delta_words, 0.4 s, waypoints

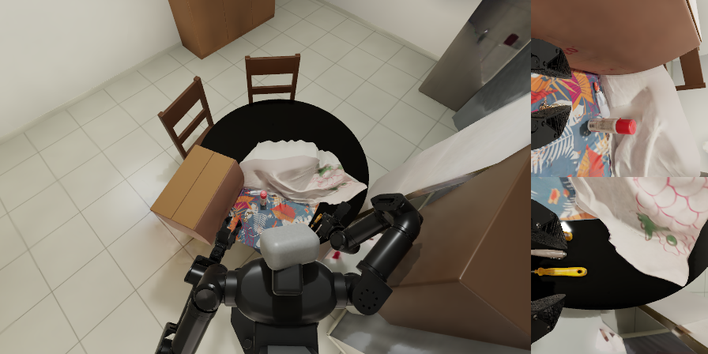R 358 1226 382, 35 85 40, 75 0 -66, 59. L -155 1182 370, 25 47 85, 93 13 -34, 33. Camera 1340, 0 89 46, 100 0 0

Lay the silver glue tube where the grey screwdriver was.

R tipaway 0 open 1 L right 33 down 24 away 91 tipnear 12 cw 17 tipleft 16 close 1
